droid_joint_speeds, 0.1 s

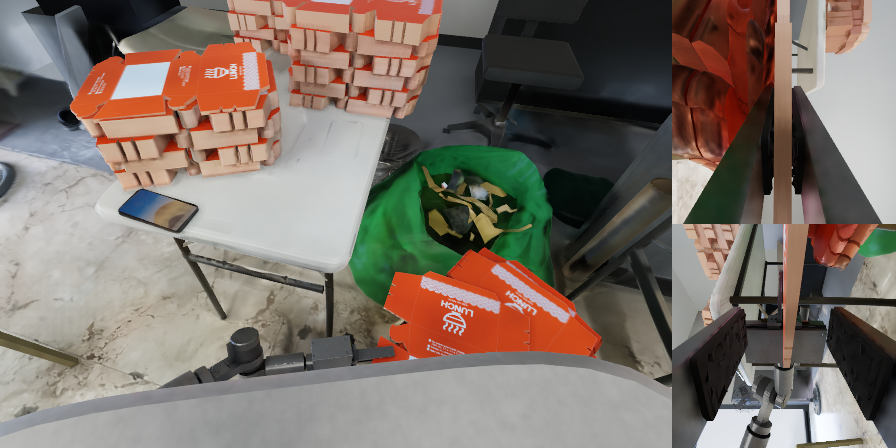R joints 48 -115 -65 -49 137 89 -90, 66 -176 -206, 99 14 0, 0 0 -100, 45. L joints -93 -95 144 -64 -115 39 32, 285 -156 -207, 1 -100 -1, 0 -1 100, 6. Torso joints 16. Base. Head -6 50. Camera 60 -9 553, 63 -7 -77, -11 -99 0

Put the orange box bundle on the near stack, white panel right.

[0.06, 0.08, -0.51, -0.21, 0.41, -0.42, -0.05, 0.54, 0.00, 0.00, 0.00, 0.00, 0.00, 0.00, 0.00, 1.00, 0.000, 0.000, 0.000, 0.00, 0.00, 0.00]
